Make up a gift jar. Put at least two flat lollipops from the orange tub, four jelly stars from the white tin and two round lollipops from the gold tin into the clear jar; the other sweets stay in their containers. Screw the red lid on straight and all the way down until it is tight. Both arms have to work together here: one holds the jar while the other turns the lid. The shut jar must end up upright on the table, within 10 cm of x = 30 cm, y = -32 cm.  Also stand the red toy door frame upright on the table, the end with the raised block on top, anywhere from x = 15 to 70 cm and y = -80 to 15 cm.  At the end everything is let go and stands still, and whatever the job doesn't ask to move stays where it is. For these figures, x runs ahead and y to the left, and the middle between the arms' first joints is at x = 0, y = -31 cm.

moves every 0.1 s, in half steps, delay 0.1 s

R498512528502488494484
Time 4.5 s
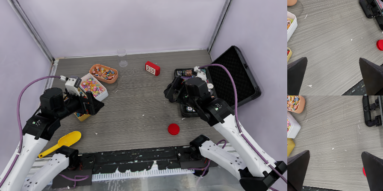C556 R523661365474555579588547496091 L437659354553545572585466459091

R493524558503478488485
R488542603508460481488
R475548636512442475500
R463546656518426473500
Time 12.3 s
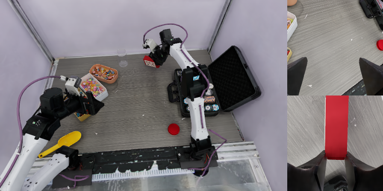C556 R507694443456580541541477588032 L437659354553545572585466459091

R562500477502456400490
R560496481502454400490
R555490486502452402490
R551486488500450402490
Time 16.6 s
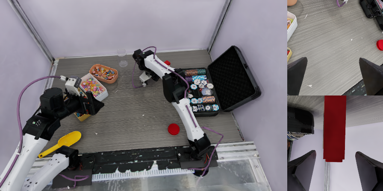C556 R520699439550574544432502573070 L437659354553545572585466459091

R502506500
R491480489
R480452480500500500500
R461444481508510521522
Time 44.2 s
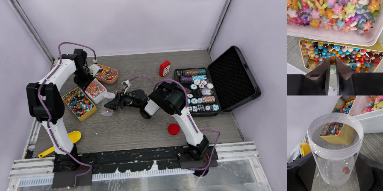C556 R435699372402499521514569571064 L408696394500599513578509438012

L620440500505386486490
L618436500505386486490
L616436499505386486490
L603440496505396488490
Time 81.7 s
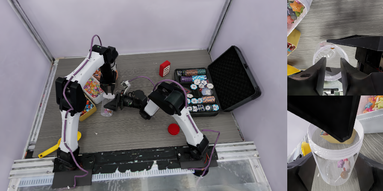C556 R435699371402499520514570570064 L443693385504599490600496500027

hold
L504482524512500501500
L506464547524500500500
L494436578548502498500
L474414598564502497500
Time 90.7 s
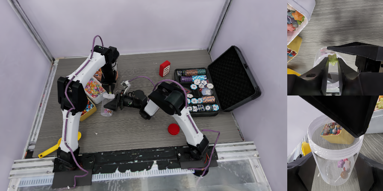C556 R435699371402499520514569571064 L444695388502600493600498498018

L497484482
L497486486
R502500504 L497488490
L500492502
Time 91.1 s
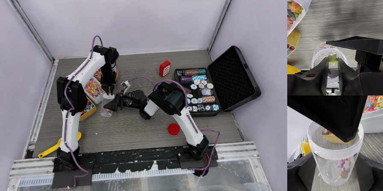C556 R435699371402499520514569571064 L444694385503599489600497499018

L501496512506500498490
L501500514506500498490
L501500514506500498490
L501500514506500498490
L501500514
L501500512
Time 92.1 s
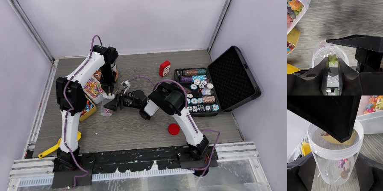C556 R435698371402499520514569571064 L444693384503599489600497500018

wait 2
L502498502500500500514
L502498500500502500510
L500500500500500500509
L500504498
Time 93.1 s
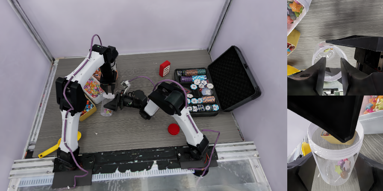C556 R435698371402499520514569571064 L444692385504599490600496500028

L493468584540510499500
L481468615550516498500
L457490639554532496500
L437504657557542495500
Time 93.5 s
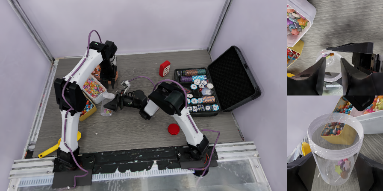C556 R435698371402499520514569571064 L444688392506600503600494497028

L428524667559552495500
L432538669559558495500
L450558646555558494500
L469566630551558494500
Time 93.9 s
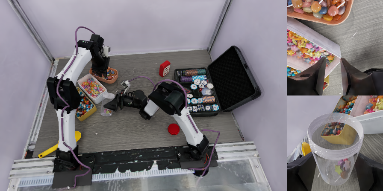C556 R435698371402499520514569571064 L430689416512595529597495477028

L490566600541548495500
L501548582535540495500
L511530561527528494500
L513524543518520495500
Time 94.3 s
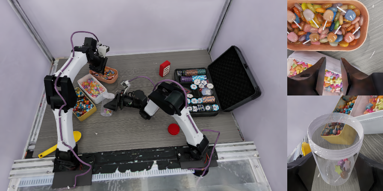C556 R435698371402499520514569571064 L426696427520589541591498459028

L512526527510512497500
L510526519504510498500
L509526513502508498500
L507526511500506498500
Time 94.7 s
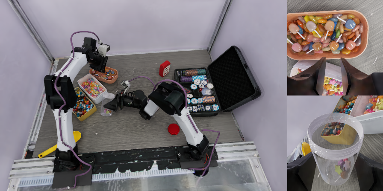C556 R435698371402499520514569571064 L427696430523587545589500455028

L507526511
L503524506
L502516502
L500506498
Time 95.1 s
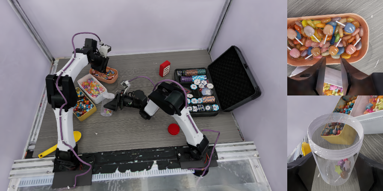C556 R435698371402499520514569571064 L428699431525586544588499452028

hold
L498496498
L498494498
L500492500
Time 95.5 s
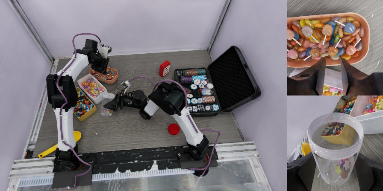C556 R435698371402499520514569571064 L428700431525586544588499452028

L498492500
L500492500
L500492500
L500492500
L500492500
L500518504496500502500
L499542510492500501500
L499554510490500501500
L500564506488500501500
L498560498488500501500
L498546500492500501500
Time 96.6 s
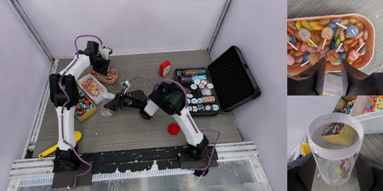C556 R435699371402499520514569571064 L428706432525588540588497452028

L500530502
L500524502
L500520502
L500518502
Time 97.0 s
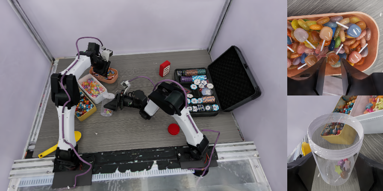C556 R435699371402499520514569571064 L428709432524589539588497452028

L500518504
L500518502
L500516504
L500508504
L500504504
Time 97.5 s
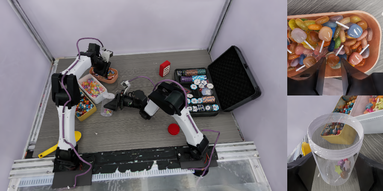C556 R435699371402499520514569571064 L428710432524589538588496452028

L500504502
L500504502
L500504502
L500504502
hold
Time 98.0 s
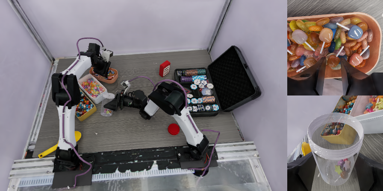C556 R435699371402499520514569571064 L428710432524589538588496452028

hold
L500504500
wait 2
L500504498
L500504498
L500502498500500500473
L500502498500500500473
L498502496500500502481
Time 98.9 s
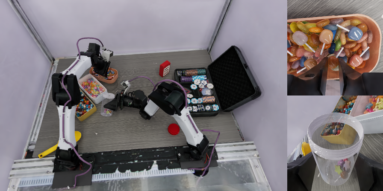C556 R435699371402499520514569571064 L428710433525589539588496452020

L498502496498500502481
L498502496498500502481
L498502496
L498502496
L498502496
L498502496
L498502496
L498502496
L498502496
L500502496
L500500496
L500500496
L500450496508500499490
L500400498518500497490
L515380469510484497490
L529362440504470498490
L550362408490448499490
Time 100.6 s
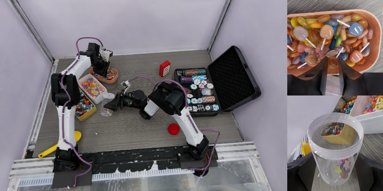C556 R435699371402499520514569571064 L427708430522590538589498454020

L570380379476432500490
L575400364466422499490
L568408359462414501490
L544412375466420501490
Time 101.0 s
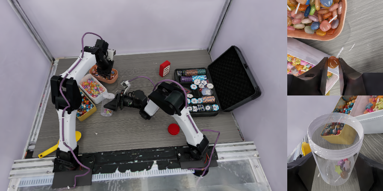C556 R435699371402499520514569571064 L438696415512595529597496476020

L531420388470426502490
L514450399470442502490
L506476404466454501490
L501500412464468499490
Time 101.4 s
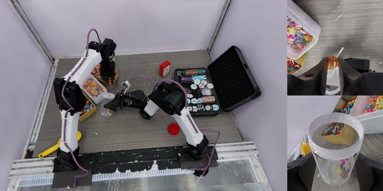C556 R435699371402499520514569571064 L443689401504599516600496502020

L501514418464478495490
L504520428466486493490
L505518436469488491490
L507500460483490491490
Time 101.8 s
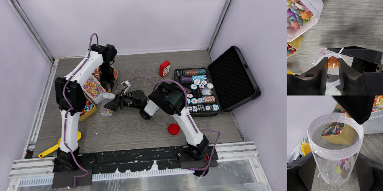C556 R435699371402499520514569571064 L442693389501600497599500512020

L508496475491490493490
L505492482495490494490
L505488488498492496490
L505488490498492496490
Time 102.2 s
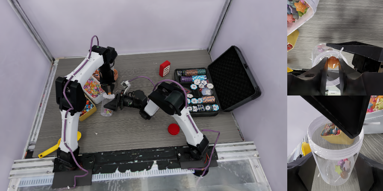C556 R435699371402499520514569571064 L443694386502600491599499513020

L503488490498492496490
L503488492500492496490
L500488494500494498490
L500484498
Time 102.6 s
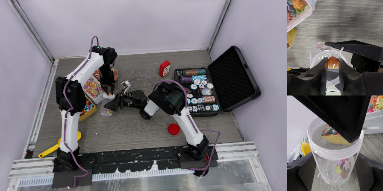C556 R435699371402499520514569571064 L443695385503599489599498515020

L500482500
L500484500
L500484502
L500486502
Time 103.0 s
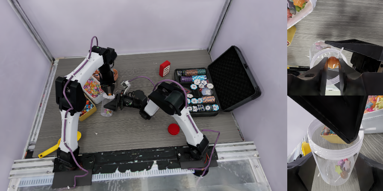C556 R435699371402499520514569571064 L443694385504599489599498517020

L500492504
L500498504
L502502504
L502502504
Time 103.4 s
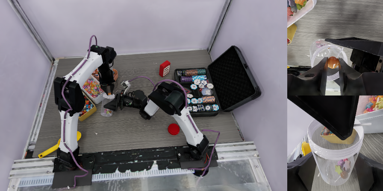C556 R435699371402499520514569571064 L443692385504599490599497517020

L502502504
L502502504
L500502504
L500502504
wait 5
L500504500500500500514
L500504500500500500507
L500504500500500500507
L500504500
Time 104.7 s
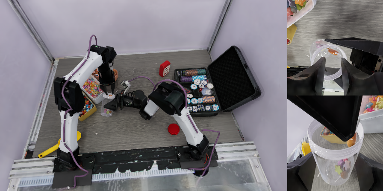C556 R435699371402499520514569571064 L443692385504599491599497517028

hold
hold
hold
L502482520512500503500
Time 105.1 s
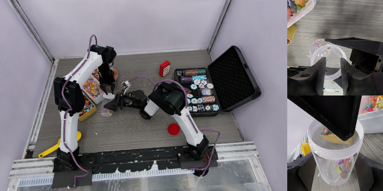C556 R435699371402499520514569571064 L443692385504599491599497517027

L506460545526500504500
L510436579546502508500
L508422601559504511500
L494448622561516511500
L485478637559528509500
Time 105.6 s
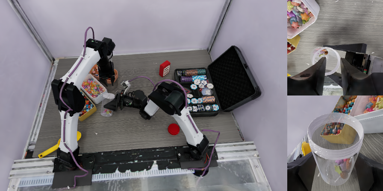C556 R435699371402499520514569571064 L444682396504599512599494516027

L467518656554546506500
L454544671552558504500
L441572680550566504500
L445588678546574502500
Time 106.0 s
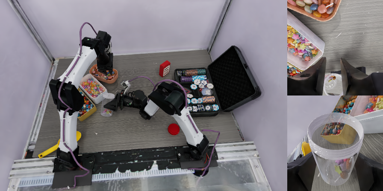C556 R435699371402499520514569571064 L439682415507593535600494496027

L467586662544574498500
L484574645545572496500
L499554612539560495500
L507538587534550497500
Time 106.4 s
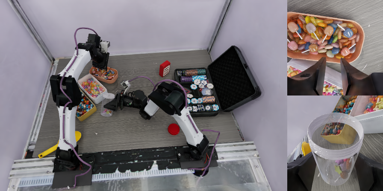C556 R435699371402499520514569571064 L429696435519587545595496468027

L515520557524534498500
L517512538518522497500
L516508523510514497500
L515510517508510497500
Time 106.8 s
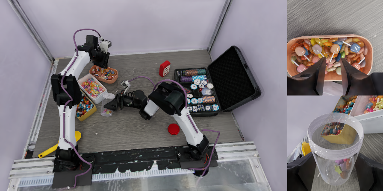C556 R435699371402499520514569571064 L429698442526583550589499455027

L513510513504508496500
L511510513504506496500
L509512511504506498500
L507510509
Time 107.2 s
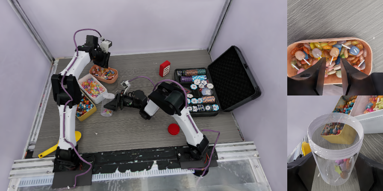C556 R435699371402499520514569571064 L430698443528581551588499452027

L504506504
L502504500
L502504498
hold
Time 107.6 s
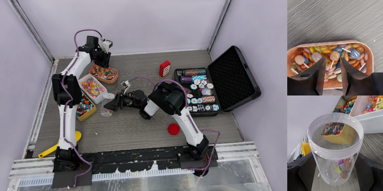C556 R435699371402499520514569571064 L430699444529580552587500451027

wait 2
L502524498494498500500
L506548497490498501500
L504560496488498501500
L502556498490498501500
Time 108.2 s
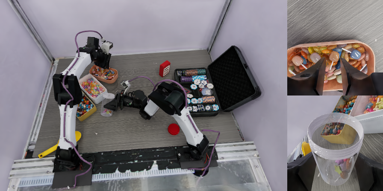C556 R435699371402499520514569571064 L430701444529581550587499451027

L502538500494498502500
L502520502
L504508504
L502508502
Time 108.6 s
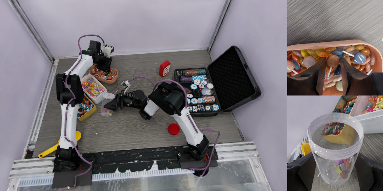C556 R435699371402499520514569571064 L430710443529584546587497451027

L502508500
L502508498
L502508498
L502508498
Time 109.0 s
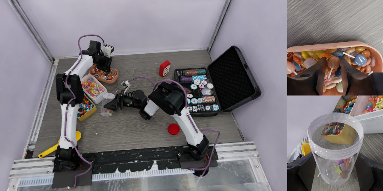C556 R435699371402499520514569571064 L430710444529583547587498451027

L502508498
L502508498
L500508498
L500508498
L500506498
L502506498
L502506496
L502506496498500500473
L502504496498500500473
L498504498498500500482
L496504498498500500482
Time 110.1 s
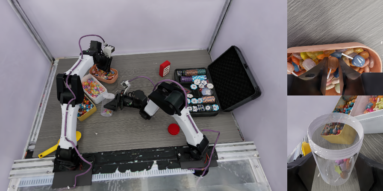C556 R435699371402499520514569571064 L431710444529583547587498451020

L496504498498500500482
L496504498
L496504498
L496504498
L496504498
L496504498
L496504498
L496504498
L498504498
L500504496
L500504496
L500446494506498498490
L503390490514496497490
L517378443500484500490
L529368396486470503490
L543362361471458506490
L557362348467452509490
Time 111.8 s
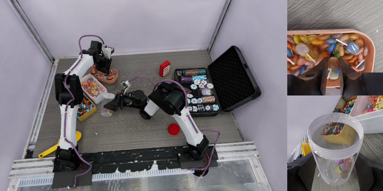C556 R435699371402499520514569571064 L432707435523588540591495458020

L553372346465448509490
L539382343463444511490
L523386361469446512490
L514382377475452510490
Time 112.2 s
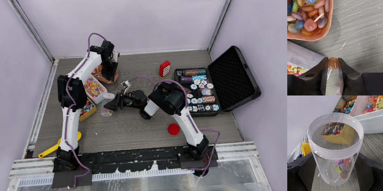C556 R435699371402499520514569571064 L442700415513597523596493474020

L507396394481462507490
L502416402482470505490
L495444409478480502490
L493464415476486500490
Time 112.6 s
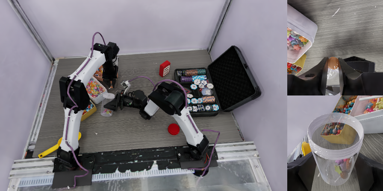C556 R435699371402499520514569571064 L444695397503600503600497494020

L494476423478492498490
L497476436482494497490
L502462456495496494490
R501490510 L505452464499498492490
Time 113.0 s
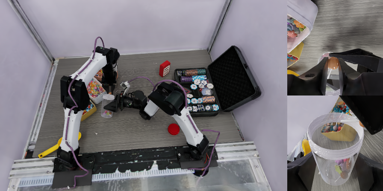C556 R435700369402501518513570570064 L443699390500600491600500498020

R501486516504506504490 L507448468501498492490
R501486516504506504490 L506446470501498492490
R501486516504506504490 L504448472500498494490
R501486516504506504490 L504448472500498494490
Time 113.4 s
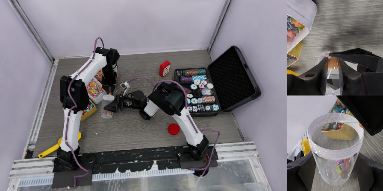C556 R435700369402501517513570570064 L443699389500600490600500499020

R501486514504504504490 L502450472500498494490
R501492512 L502458474
R501502512 L502472474
R501512512497504494490 L502484476492500499490
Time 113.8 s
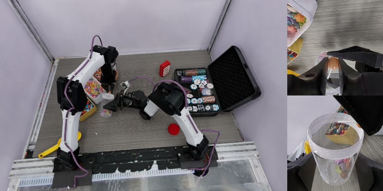C556 R435697369402496518510568572064 L443695389502600494600498499020

R501520510493504491490 L500492476490500499490
R501522510493504491490 L500496476490500499490
R501520510493504491490 L500496476490500499490
R501520510493504491490 L500496478490500499490
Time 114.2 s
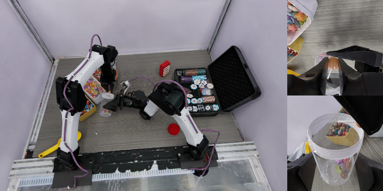C556 R435696369402495517509567573064 L443693389503600495600497499020

R501520512493504491490 L502494478490500499490
R503520512493504491490 L502494478490500499490
R501520512493504491490 L502494478490500499490
R501520512493506491490 L502494478490500499490
R503520512493506491490 L502494480490500499490
R503520512493506491490 L502494480490500499490
R503520512493506491490 L502494480490500499490
R503520512493506491490 L502494480490500499490
R503520512493506491490 L504480500504500500490
R503520512493506491490 L506466523516500499490
R503520512493506491490 L507456537524500500490
R503520512493506491490 L508450551532500501490
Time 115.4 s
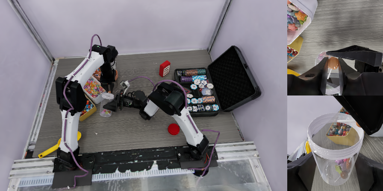C556 R435696369402495518510568573064 L443693388503600495600497500020

R502518506495502494490 L506460551530502500490
R495512482496492496490 L501474562532500501490
R496514476496492496490 L495482558530500502490
R491504463500486500490 L498488568534500501490
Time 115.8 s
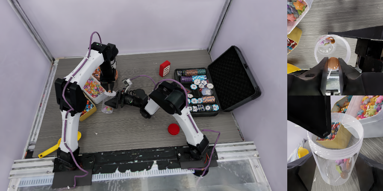C556 R436698376403499526518569570064 L444688386503600494600497500020

R491498465500486502490 L498490568532500501490
R493498467502486502490 L498492570532500501490
R494498473502488502490 L500494568532500501490
R496498476502490502490 L501498564530500500490
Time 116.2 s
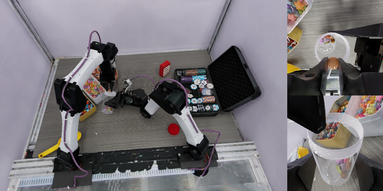C556 R436699375403500525518569570064 L444687387503600496600497500020

R496498480502492502490 L501504556524502500490
R499498486 L506504551522502498490
R500500494 L509502541518502495490
L510504531512502495490
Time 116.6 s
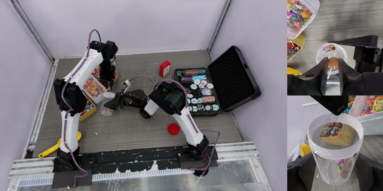C556 R435698372402499521515569571064 L444686391501600503600499500020

L506502521508502497490
R502504502 L505502510
R502506502 L502502504
R502506502
